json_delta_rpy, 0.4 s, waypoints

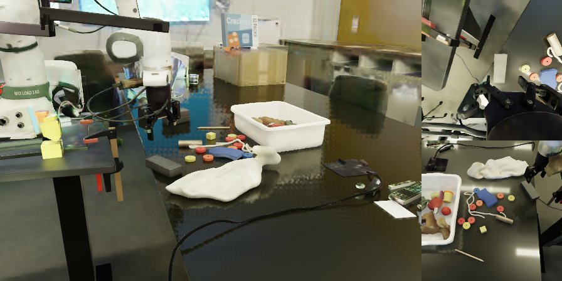R 368 -112 116, 2 0 -100, 87 49 2, 80. Camera 195 -1127 463, 30 90 -33, 95 -31 0

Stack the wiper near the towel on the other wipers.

{"arm": {"position": {"x": 5.4, "y": -4.1, "z": -85.9}, "rotation": {"roll": -0.7, "pitch": -0.5, "yaw": -0.3}, "grip": 0.92}}
